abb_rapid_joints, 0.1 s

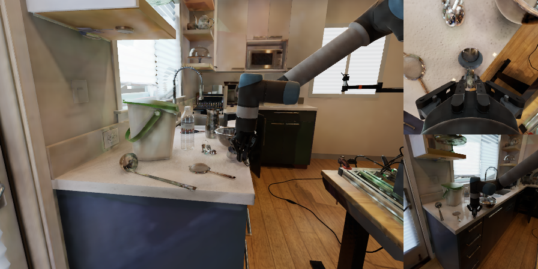R joints -187 -53 91 -131 -94 46, 687 38 30, 5 -8 -100, -80 -60 1, 17. Camera 737 807 294, 13 -96 -23, -99 -14 0
MoveAbsJ [-186.7,-53.1,91.0,-131.0,-93.9,46.2], vmax, fine, tool0;
g_MoveTo 16.6;

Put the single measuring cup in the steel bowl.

MoveAbsJ [-187.8,-56.2,89.0,-125.7,-93.1,45.1], vmax, fine, tool0;
g_MoveTo 0.0;
